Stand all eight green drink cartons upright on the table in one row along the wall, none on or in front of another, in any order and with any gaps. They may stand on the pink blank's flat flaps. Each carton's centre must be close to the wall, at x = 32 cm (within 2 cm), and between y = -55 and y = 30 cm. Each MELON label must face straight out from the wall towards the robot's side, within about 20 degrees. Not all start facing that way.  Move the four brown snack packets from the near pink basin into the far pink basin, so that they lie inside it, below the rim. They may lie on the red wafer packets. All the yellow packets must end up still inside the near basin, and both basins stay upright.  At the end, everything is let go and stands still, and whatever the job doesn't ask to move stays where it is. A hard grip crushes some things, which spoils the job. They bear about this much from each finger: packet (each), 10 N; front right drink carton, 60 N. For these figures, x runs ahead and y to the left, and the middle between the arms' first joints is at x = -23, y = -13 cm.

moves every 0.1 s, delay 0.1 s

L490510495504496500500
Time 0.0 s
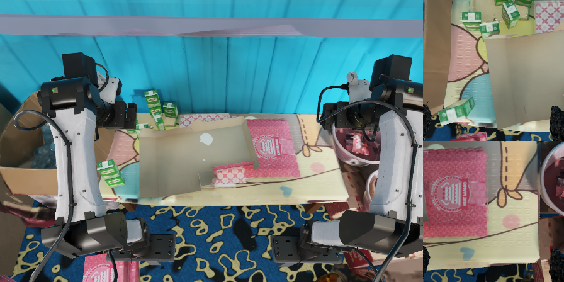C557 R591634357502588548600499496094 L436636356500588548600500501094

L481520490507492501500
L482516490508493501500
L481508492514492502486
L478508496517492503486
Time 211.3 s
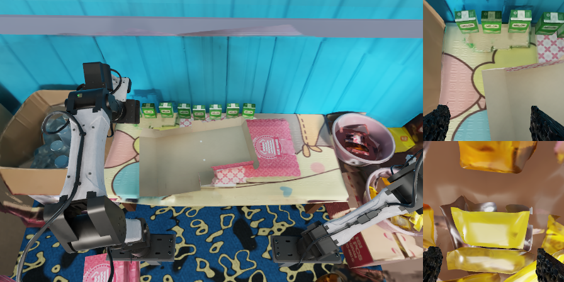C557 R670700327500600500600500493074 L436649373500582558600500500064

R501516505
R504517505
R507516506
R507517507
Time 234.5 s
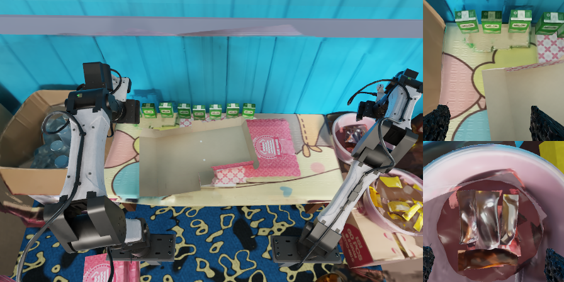C557 R658686398518595524593492464087 L436649373500582558600500500064

R450439467498499503500
R447443464496499504500
R452451466496500504500
R458458469496500504500
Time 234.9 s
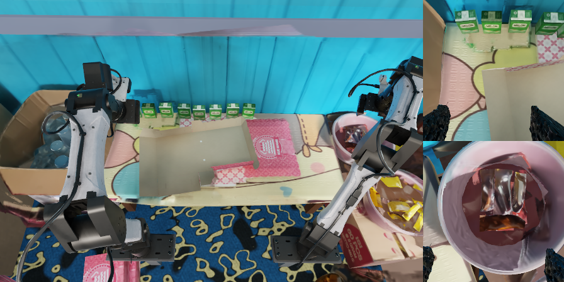C557 R646669391516596524593493465087 L436649373500582558600500500064

R470472475497500504500
R480482481498500503500
R486487486
R489487489
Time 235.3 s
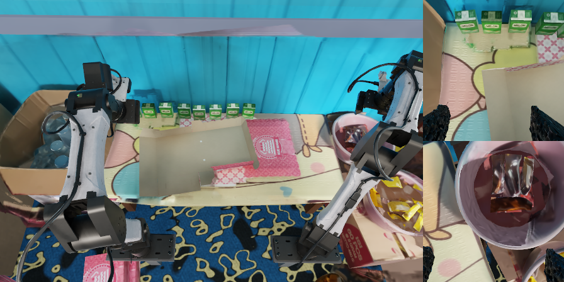C557 R640664387514597521594494465087 L436649373500582558600500500064

R490486490
R490485491
R491486492
R493489495
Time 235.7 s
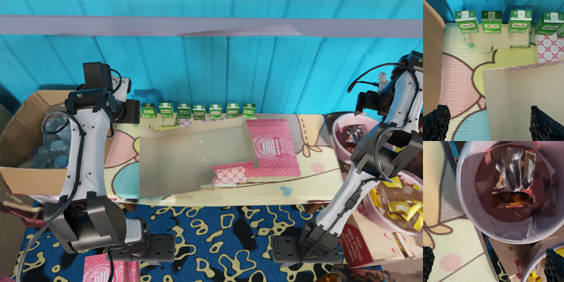C557 R639662385513597520593495465087 L436649373500582558600500500064

R496496498
R498502501
R499505502
R500504502
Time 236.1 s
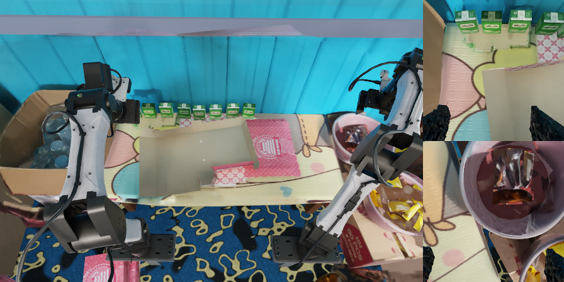C557 R638659384514597522594495465087 L436649373500582558600500500064

R500504502
R501504502
R501504502
R500504502
R501504502
R500504502
R500503501
R500503501
R500504501
R501504501
R500503501
R500503500
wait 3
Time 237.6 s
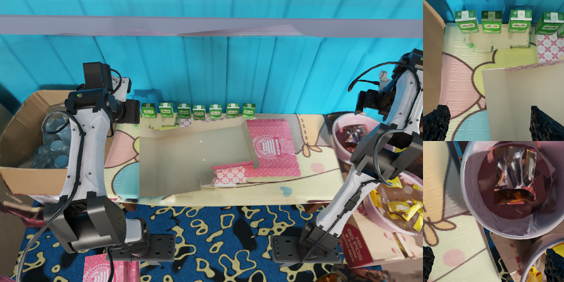C557 R638660384513597521594495465087 L436649373500582558600500500064

hold
hold
hold
hold
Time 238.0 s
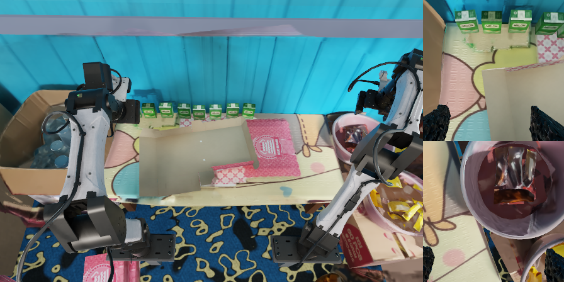C557 R638660384513597521594495465087 L436649373500582558600500500064

done
